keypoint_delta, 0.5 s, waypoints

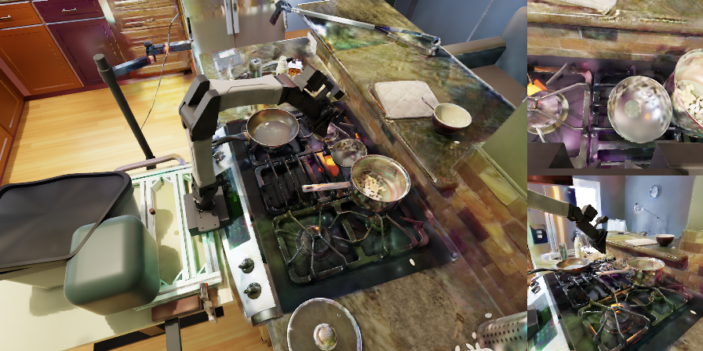R 194 689 670, 71 70 10, 25 -11 -96, 26. Camera 865, 0 81 58, 100 0 0

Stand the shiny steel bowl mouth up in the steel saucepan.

R565575525528476491528460485
